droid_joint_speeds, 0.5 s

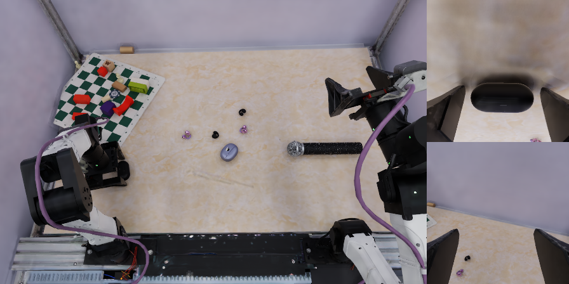R joints 3 37 58 -9 -13 1, 267 -251 436, 94 29 19, 29 -96 2, 87. L joints 16 91 49 -48 1 -86, 248 342 14, -1 0 -100, 98 21 -1, 87. Camera -156 10 960, 47 3 -88, 0 -100 -4

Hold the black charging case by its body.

[0.00, 0.00, 0.00, 0.00, 0.00, 0.00, 0.00, 0.01, 0.00, 0.00, 0.00, 0.00, 0.00, 0.68]
